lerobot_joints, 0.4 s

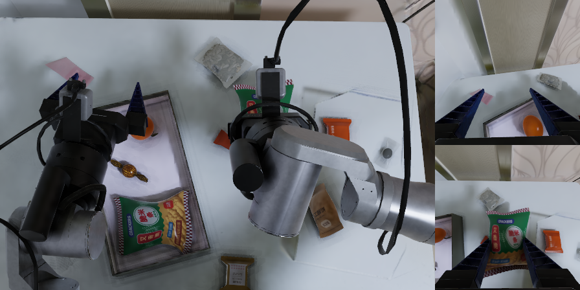R joints -70 -34 58 -103 -34 88 -16, 485 -37 82, 62 4 -79, 5 -100 -1, 62. L joints -9 9 6 -115 17 43 99, 534 232 107, 95 -12 -28, -13 -99 -3, 103. Camera 189 38 913, 28 0 -96, 2 -100 0
{"right_j1.pos": -70.0, "right_j2.pos": -33.6, "right_j3.pos": 57.8, "right_j4.pos": -103.3, "right_j5.pos": -34.4, "right_j6.pos": 88.4, "right_j7.pos": -16.0, "right_grip.pos": 60, "left_j1.pos": -8.9, "left_j2.pos": 8.8, "left_j3.pos": 6.4, "left_j4.pos": -115.0, "left_j5.pos": 17.3, "left_j6.pos": 43.1, "left_j7.pos": 99.2, "left_grip.pos": 100}

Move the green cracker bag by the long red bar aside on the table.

{"right_j1.pos": -69.6, "right_j2.pos": -38.3, "right_j3.pos": 55.6, "right_j4.pos": -100.2, "right_j5.pos": -37.4, "right_j6.pos": 83.6, "right_j7.pos": -21.5, "right_grip.pos": 55, "left_j1.pos": -8.9, "left_j2.pos": 8.8, "left_j3.pos": 6.4, "left_j4.pos": -115.0, "left_j5.pos": 17.3, "left_j6.pos": 43.1, "left_j7.pos": 99.2, "left_grip.pos": 100}
